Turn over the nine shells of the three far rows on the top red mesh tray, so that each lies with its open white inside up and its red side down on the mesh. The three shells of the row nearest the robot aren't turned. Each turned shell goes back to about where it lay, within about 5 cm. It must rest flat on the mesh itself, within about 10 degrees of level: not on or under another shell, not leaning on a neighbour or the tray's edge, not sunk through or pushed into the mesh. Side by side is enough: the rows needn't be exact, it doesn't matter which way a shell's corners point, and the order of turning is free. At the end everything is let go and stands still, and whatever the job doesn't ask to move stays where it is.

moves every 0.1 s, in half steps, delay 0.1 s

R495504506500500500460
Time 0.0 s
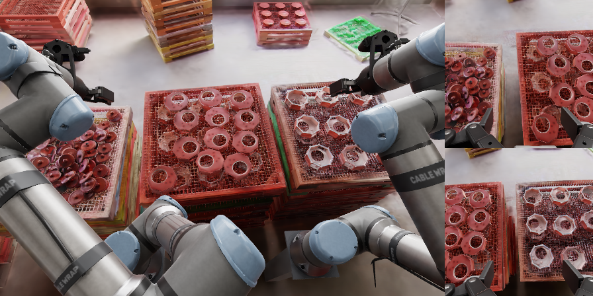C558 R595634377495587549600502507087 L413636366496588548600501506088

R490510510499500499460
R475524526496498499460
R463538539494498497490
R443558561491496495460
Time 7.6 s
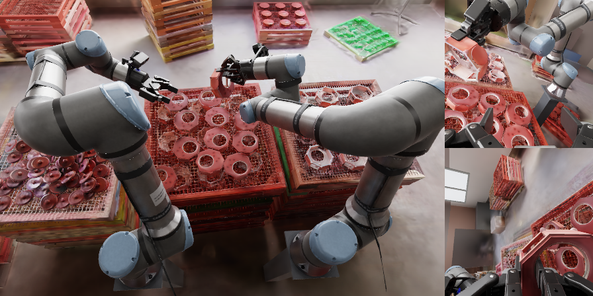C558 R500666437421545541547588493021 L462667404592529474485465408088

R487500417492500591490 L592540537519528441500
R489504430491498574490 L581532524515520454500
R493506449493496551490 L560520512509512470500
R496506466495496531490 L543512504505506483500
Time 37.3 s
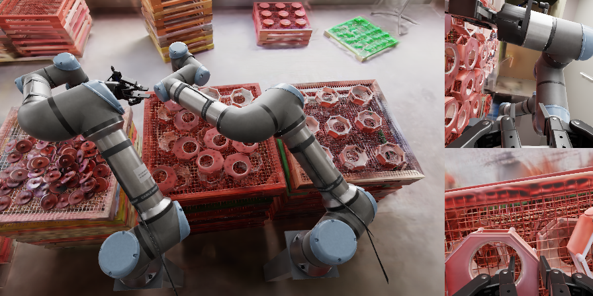C558 R457734461496600507600504500035 L428686428600499493500401514034

R500500500500500500464 L500500500500500500540
R501500501500500500464 L500500500500500500540
R500500500500500500464 L500500500500500500540
L500500500500500500540
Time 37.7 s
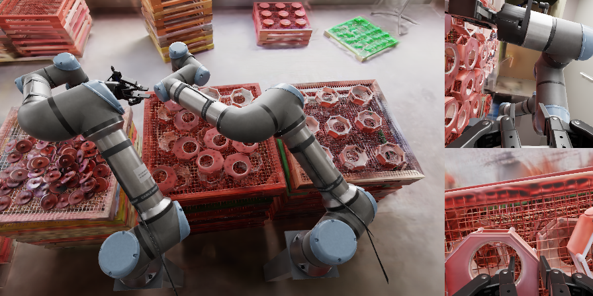C558 R457734461496600507600504500029 L428686428600499493500401514041

R500490500500500500476 L500500500500500500539
R500482500500500500478 L500500500500500500525
R501458499500500500478 L500500500500500500514
R501434499500500500478 L500500500500500500514
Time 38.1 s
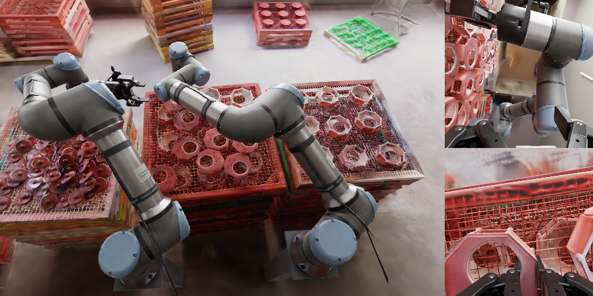C558 R457734460497600507600503500022 L428686428600499493500401514080

R503396497
R503364497
R512332490505496510490
R521306484509492517490
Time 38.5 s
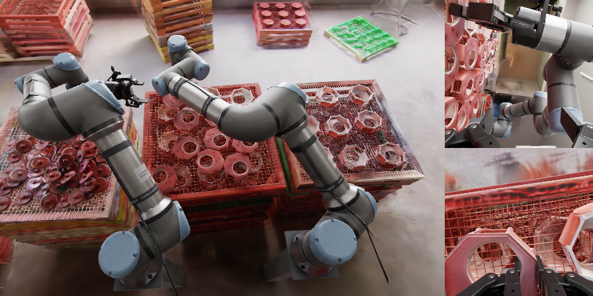C558 R457725460497600507600503500022 L428686428600499493500401514087

R541288470520486535490
R561282458526480549490
R586290441539474569490 L504500501501502501500
R605302426551468586490 L507500501
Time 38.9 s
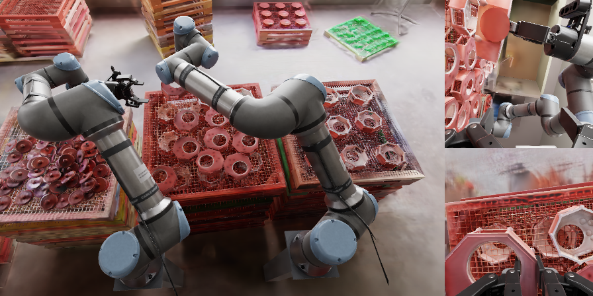C558 R461701457484598513599515506022 L428686428600499493500401514087

R620330412563464597490 L530498500506506500500
R631354404571462605490 L550496500508510500500
R634388398579464606490 L589492498513518498500
R610420414565472586490 L578492499513516498500
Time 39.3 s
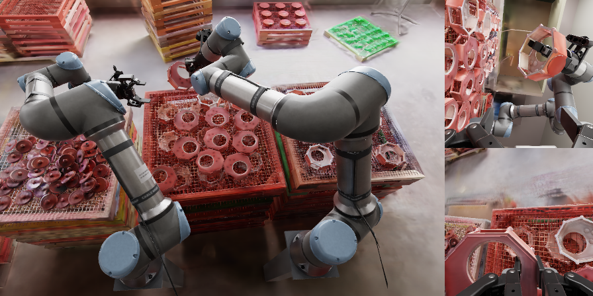C558 R471683450452584526588543522022 L429686428600500492501401513087

R613436411569474587490 L605488499515520498500
R591452426555480567490 L581490499513516498500
R592466425559484569490 L609488498515522498500
R595476422562486571490 L634486497518526495500
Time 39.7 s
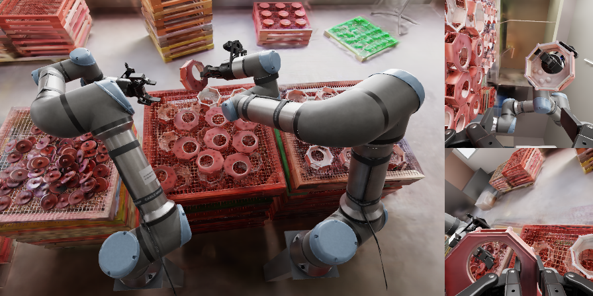C558 R484674441422549538562563547022 L441685428599500484501400506087

R590488428557488567490 L665484493522532494500
R584492431554490562490 L689484491524534492500
R567494443543492548490 L692486488524534492500
R549498456531494534490 L688488484521532492500
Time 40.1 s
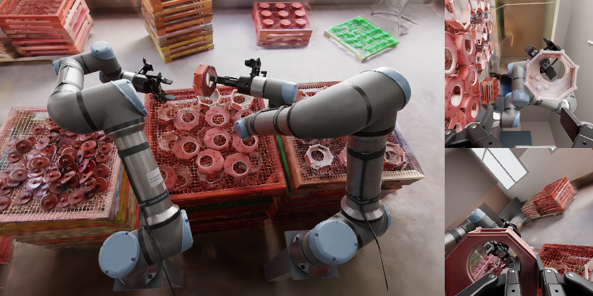C558 R494672433411516542542564565022 L460682427596500472499400497087

R532498472519496521490 L658490483517524494500
R518500484512498511490 L631494483513518495500
R510500493506500505490 L593496486507512496500
R506500497 L560498488504508498500
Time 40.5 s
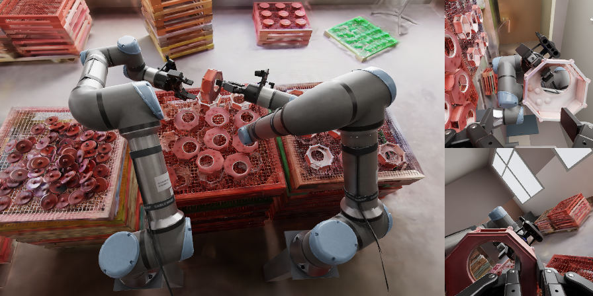C558 R499671429409502541533561571022 L478681426592500462496401490087

L535500492
L518500495
L510500498
L506500500
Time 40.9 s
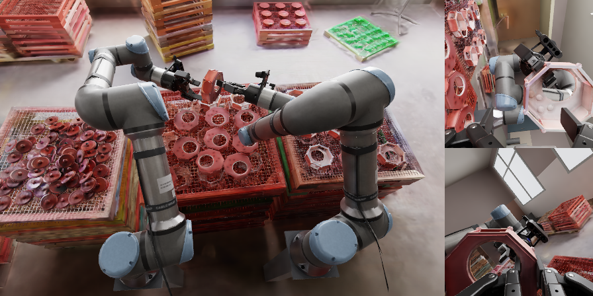C558 R499671428409500541533561572022 L485681424591500459495401489087

hold
hold
hold
hold
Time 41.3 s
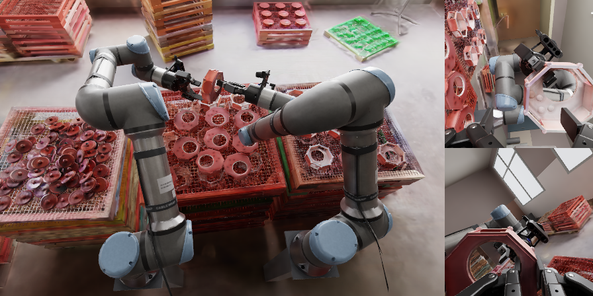C558 R500671429409500541533561572022 L486681424591500459495401488087

hold
L513498495501498499460
L524496492501498499460
L545496484501498499460
L562496478
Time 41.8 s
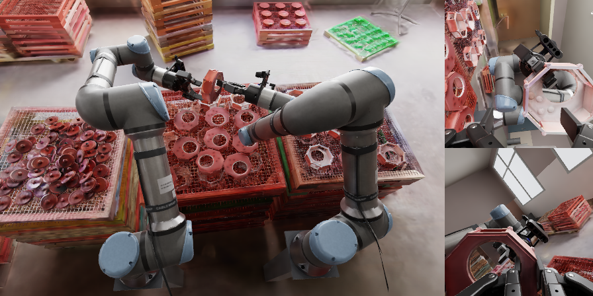C558 R500672429409500541533561572022 L486681424591500459495401488087

L560496477501498499460
L553498478500498500460
L536498485500498500460
L521500489500500500460
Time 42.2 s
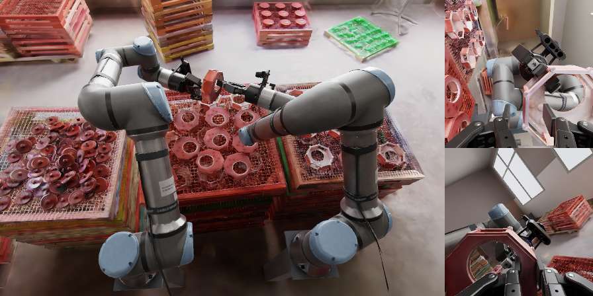C558 R500672429409500541533561572022 L494680422592500460495401488040

L511500494499500499466
L506500497499500499481
L503500497499500499492
L503500497499500499493
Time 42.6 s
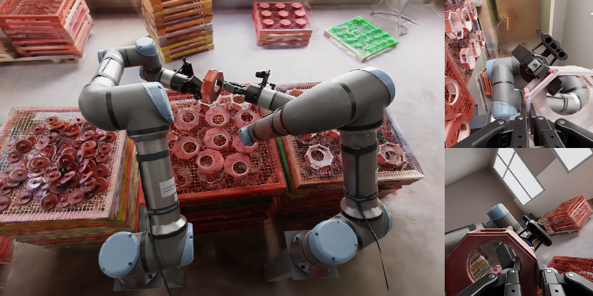C558 R500671429409500541533561572022 L496680421592500460495401487006

L503500497499500499495
L501502499499500499495
L501502499500500500495
hold
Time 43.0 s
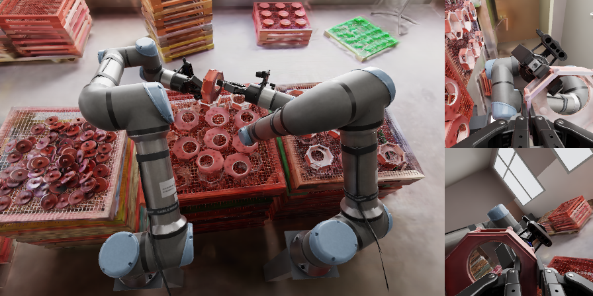C558 R500671429409500541533561572022 L496680421592500460494401487005

R500502500500500500520
R500502500500500500520
R507502496500500500520
R515502492500500500520
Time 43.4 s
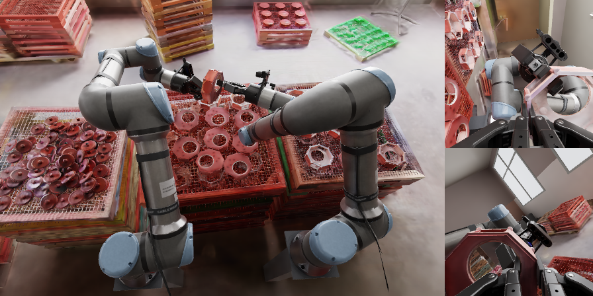C558 R500671429409500541533561572023 L496680421592499460494401488005

R535502483500500500517
R553500476
R560498474 L489500506503500506495
R561498472 L481500512506500511495
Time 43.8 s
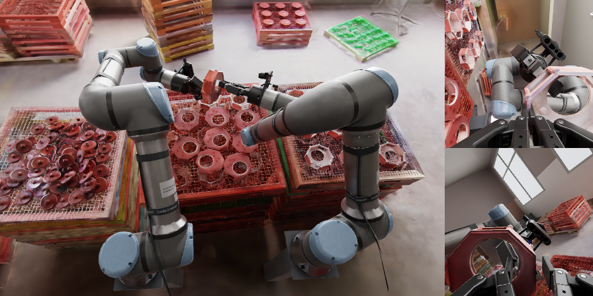C558 R502672427409500541533561572042 L496680420592500460494401487005

R546498480 L454500531516502526495
R532498486 L432500549525502537495
R518498492 L395512577540504559495
R510500495 L366522599552506576495
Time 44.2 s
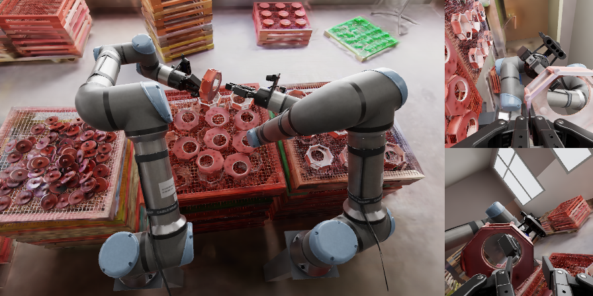C558 R508671424409500541533561572042 L493680422591507460501401484005

R506500497 L340546621564508593495
L321564639573512606495
L313584648576514615495
L307596654576518621495
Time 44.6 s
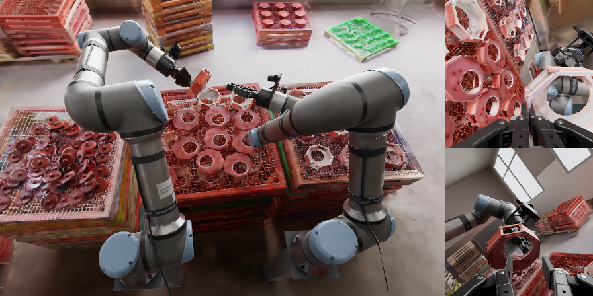C558 R510671424409500541533561572042 L474686436578551463534416458005

L314604652575520622495
L324606647572522622495
L346608633563520611495
L367610616554520603495
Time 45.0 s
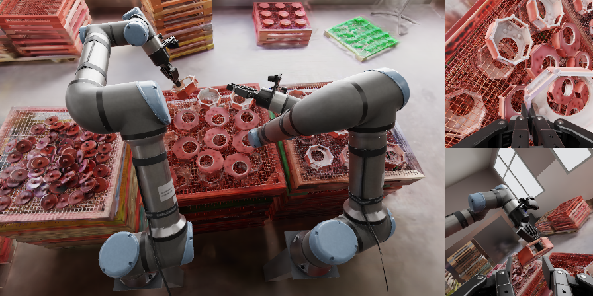C558 R510671424409500541533561572042 L452700453538590480562459433005

L398598591542516581495
L422590569532512565495
L451572544520508543495
L470556526511504527495
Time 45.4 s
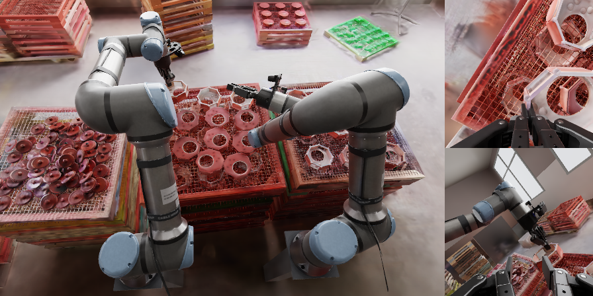C558 R510671424409500542533561572042 L438711465502600498565497424005

L484538515506502514495
L492526506502502507495
L496516502
L499512501
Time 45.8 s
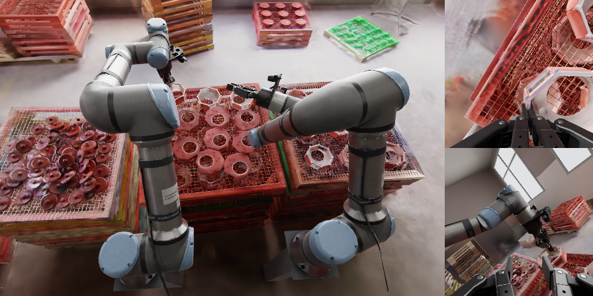C558 R510671424409500541533561572042 L436716468493600502563506423005

L500508500
L500508500
L500506500
hold
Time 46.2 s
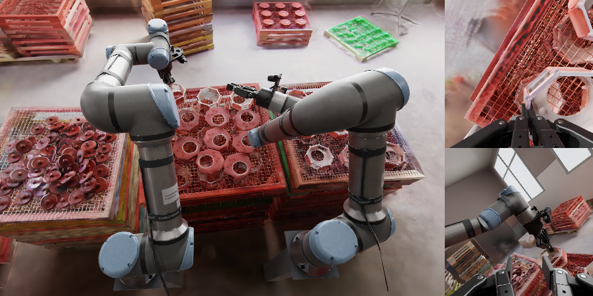C558 R510671424409500541533561572042 L435717468493600502563506423005

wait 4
L500504500
L501508499503500500495
L499524499
L499538499
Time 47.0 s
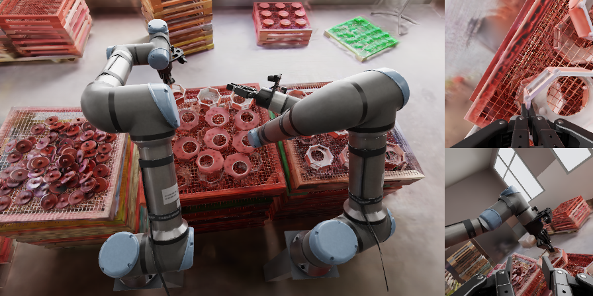C558 R510671424409500541533561572042 L435717468493600501563506422005

L497548500
L499558501
L497558503
L497556503
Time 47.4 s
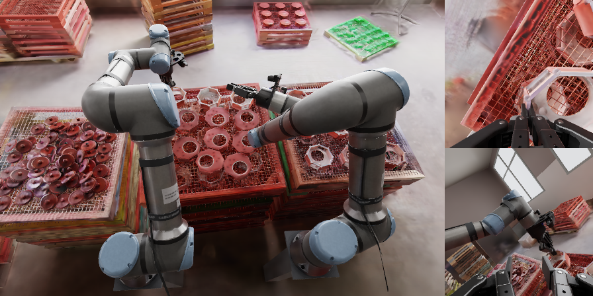C558 R510671424409500541533561572042 L435723468493600503563507422005

L497548500
L497542500
L497532500
L497524500
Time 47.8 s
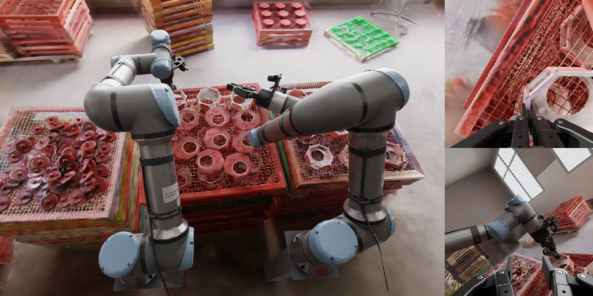C558 R510671424409500541533561572042 L435728468493600503563507422005

L499516499
L499510499
L499508499
L499506499
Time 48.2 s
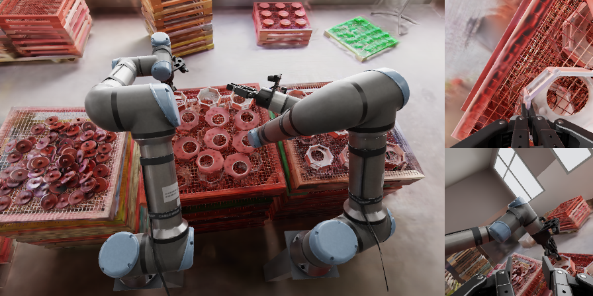C558 R510671424409500541533561572042 L435730468493600503563507422005

L499504499
hold
hold
hold
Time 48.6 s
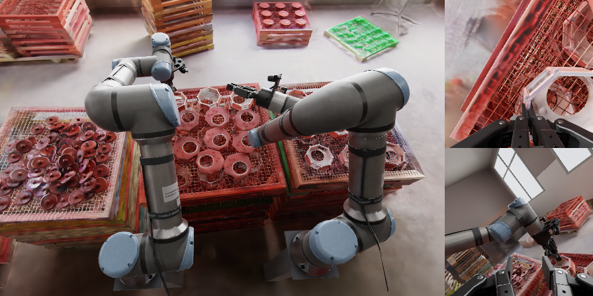C558 R510671424409500541533561572042 L435731468493600503563507423005

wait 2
L500498500501498499540
L500498500501498499540
L501490501500498500540
L501482501500500500540
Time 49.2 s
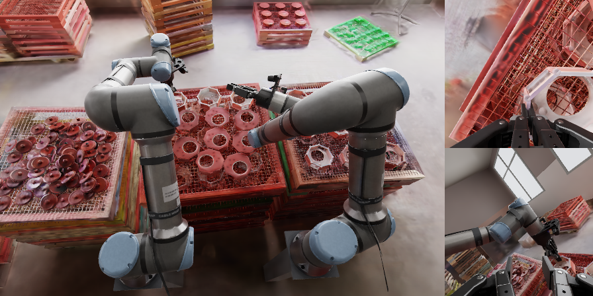C558 R510671424409500541533561572042 L435731468493600503563506423012

L503464500500500500530
L504446498500500500516
L508438494
L512434490
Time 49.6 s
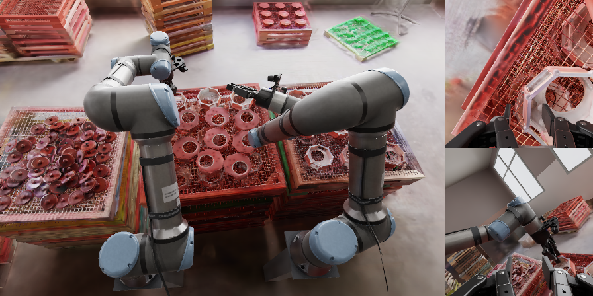C558 R510671424409500541533561572042 L435729468493600502563506423045

L529448469
L544464450
L568482418501500499500
L587496392
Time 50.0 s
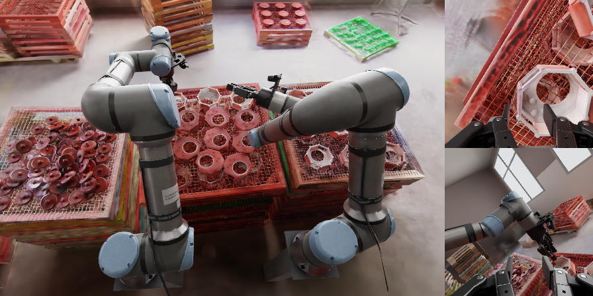C558 R510671424409500541533561572042 L438723465493600503564506423048

L605502371503500497500
L615508356
L622510346504500496500
L625512343
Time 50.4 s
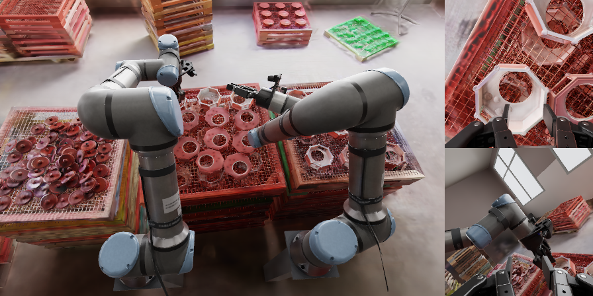C558 R510671424409500541533561572042 L449723450494600503564506423048

L615510353504500496500
L604510365
L583506394
L562504419
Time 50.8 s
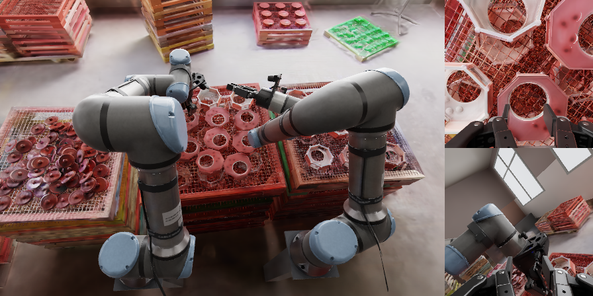C558 R510671424409500541533561572042 L463724433496600504564506423048

L541502448
L526500469
L515498484
L507498493
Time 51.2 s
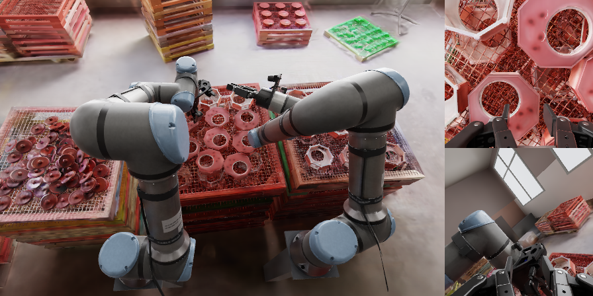C558 R510671424409500541533561572042 L469725425496600505564506423048

L504498496
L501498499
hold
hold
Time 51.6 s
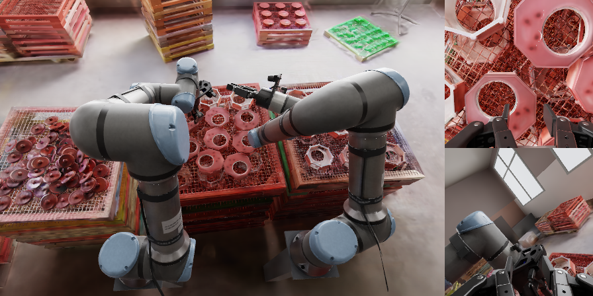C558 R510671424409500541533561572042 L470725424496600505564506423048

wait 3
L500508500
L500518500
L500538500
L500558500
L500566500
L499566501
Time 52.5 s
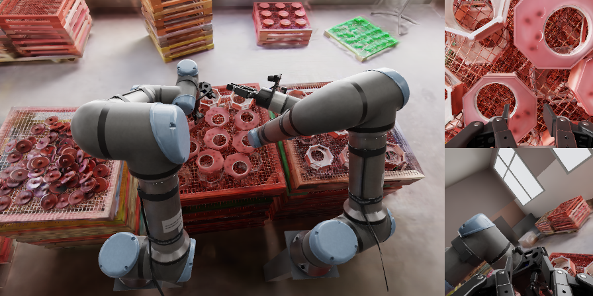C558 R510671424409500541533561572042 L470728425496600506564507423048

L499556501
L499544501
L499530499
L499520499
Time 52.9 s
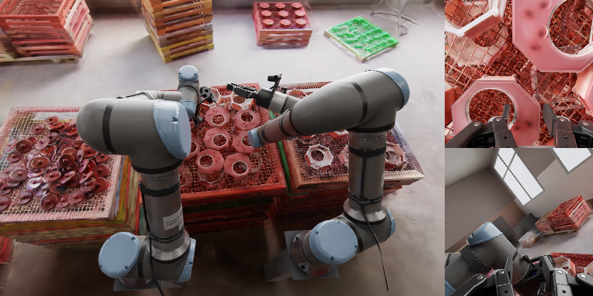C558 R510671424409500541533561572042 L470734425496600506564507423048

L499514499
L499510499
L499506499
L499506499
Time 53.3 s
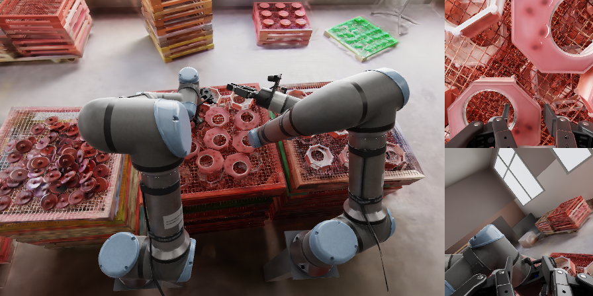C558 R510671424409500541533561572042 L470736425496600505564506423048

hold
hold
hold
hold
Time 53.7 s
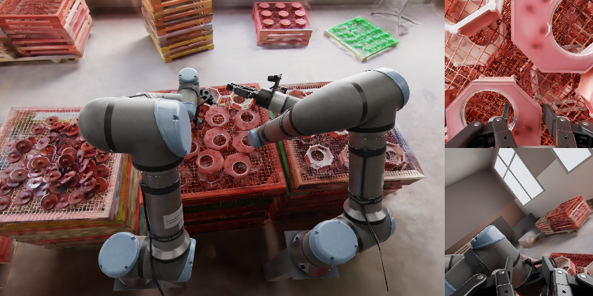C558 R510671424409500541533561572042 L470737425496600505564506423048

hold
hold
R500500500500500500540 L500498500501500499460
R500500500500500500540 L501498501501500499460
R500500500500500500540 L501498501501500499460
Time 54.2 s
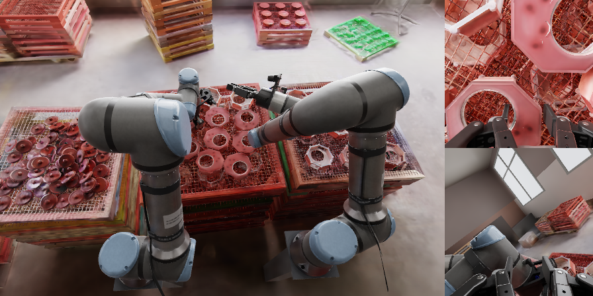C558 R510671424409500541533561572042 L470737425497600505564506423048

R500500500500500500540
R500500500500500500534 L500488500500500500465
R500500500500500500520 L500478500500500500466
R500500500500500500506 L501452499500500500466
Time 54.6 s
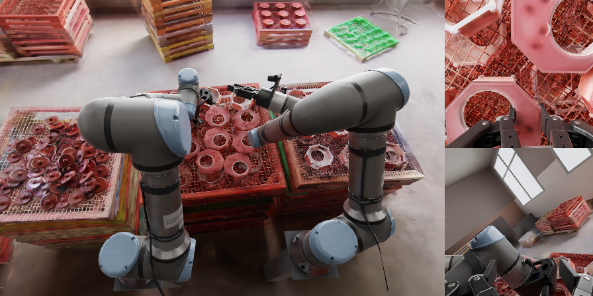C558 R510671424409500541533561572082 L470736425497600505564506423035

R500500500500500500505 L500428497
L501388499
L503356497
L508310494497500492490
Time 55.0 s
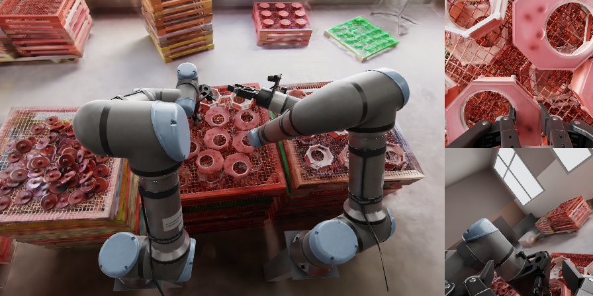C558 R510671424409500541533561572087 L470729424497600506564506423035

L514274494492500485490
L527240489483498465490
L536218485476498450490
R499500499496500502500 L549214480466498428490
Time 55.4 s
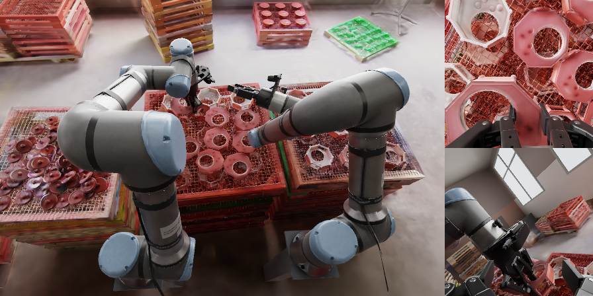C558 R510671424409500541533561572087 L472703424504600502564499423035

R497500497492500503500 L560216477457498411490
R496500493482500508500 L566242477450498396490
R494498489475500512500 L569268476444496384490
R491498483465500517500 L567318481439496378490
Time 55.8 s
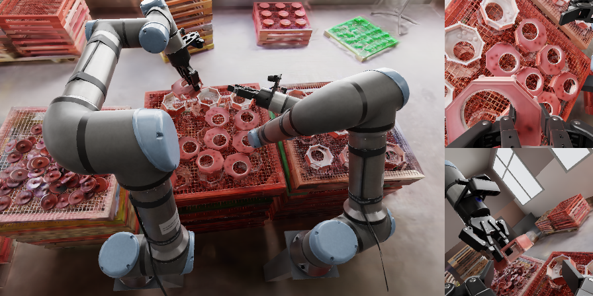C558 R510672424409500542532564570087 L478670422537592486558465426035

R489496479457500520500 L563354485438496376490
R487496479451500523500 L558400491438496379490
R484496479447500524500 L552432497438496382490
R482494481450500524500 L545460501444496396490
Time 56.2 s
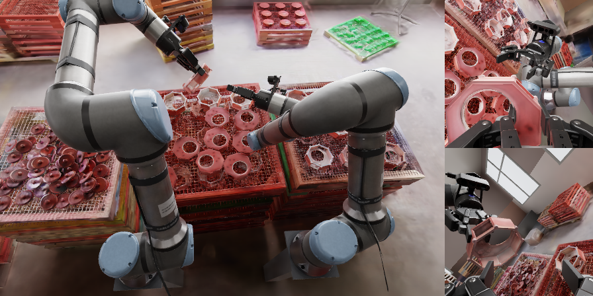C558 R508672422409501542527577558087 L487652418576555466528424441035

R481494482451500523500 L537476504452496408490
R483494486461500518500 L527486506462496429490
R483496489471500514500 L520494505471498446490
R487496493480500509500 L513496504480498465490
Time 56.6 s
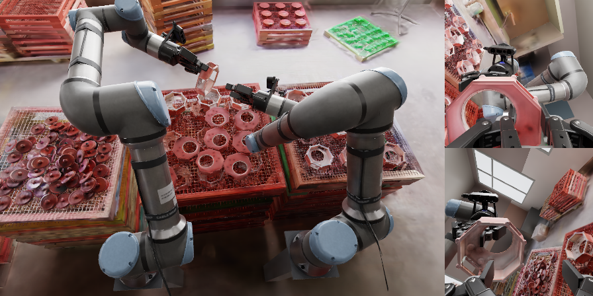C558 R507672420409501542520589542087 L491648418590517459498409458035

R490496496489500506500 L509498503488500481490
R494496497494500503500 L504500501493500490490
R496496499 L504500501496500496490
R499496499
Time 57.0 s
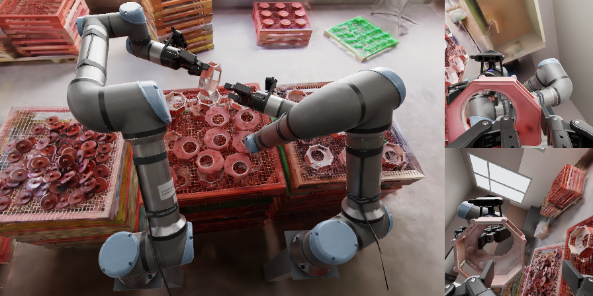C558 R505672419409501542516593534087 L493648419591501459485408464035

R499496499
R499496499
hold
hold
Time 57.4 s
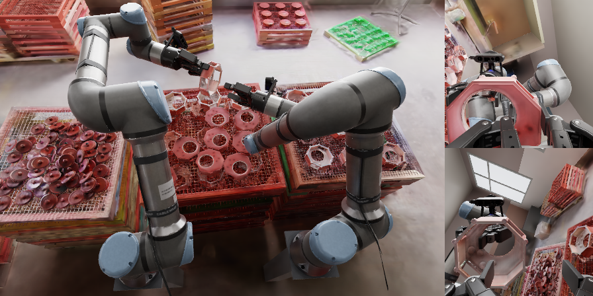C558 R505672419409501542516593534087 L493648419591500459485407465035

hold
hold
hold
R487500505500500500460
R475500507500500500460
